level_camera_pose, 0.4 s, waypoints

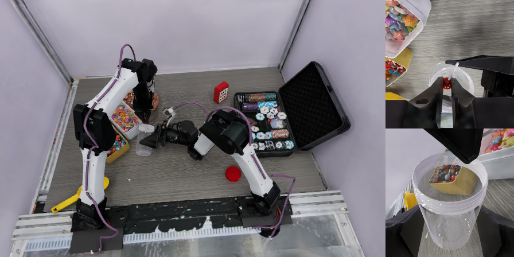R -208 815 474, -97 -2 23, 15 70 70, 64. L -208 767 540, -3 100 1, 100 3 -1, 12. Camera 894, -2 84 54, 100 2 0
R448704368403498523515570570064 L448692385497600501600503499012

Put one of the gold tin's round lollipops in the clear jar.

R448703368403498522514570570022 L449693381499600493600501499000
